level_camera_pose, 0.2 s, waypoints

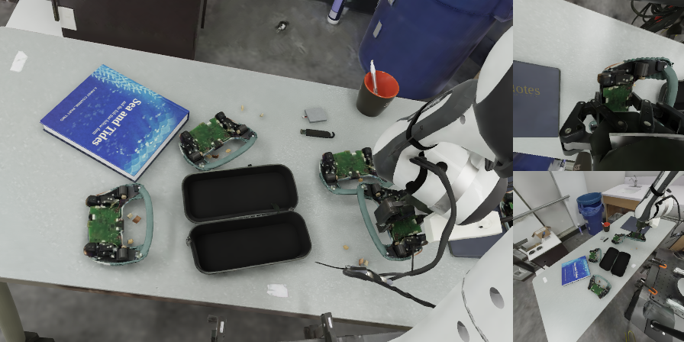R 434 804 443, -3 100 0, -98 -3 -22, 68. Camera 888, 15 82 55, 98 -18 0
R609701361497600500402497478068

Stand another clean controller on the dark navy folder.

R614701365497600502400497495028
